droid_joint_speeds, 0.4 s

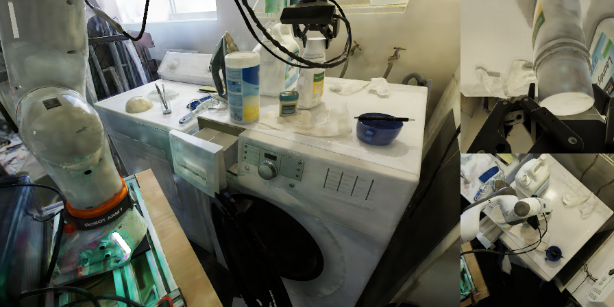R joints 11 16 -7 -95 16 140 -28, 757 88 203, 44 18 -88, -37 93 0, 68. Camera 89 -482 354, 38 73 -57, 86 -51 -8

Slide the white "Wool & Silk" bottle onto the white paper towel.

[-0.01, 0.01, 0.01, 0.00, 0.01, -0.01, -0.02, 0.00]
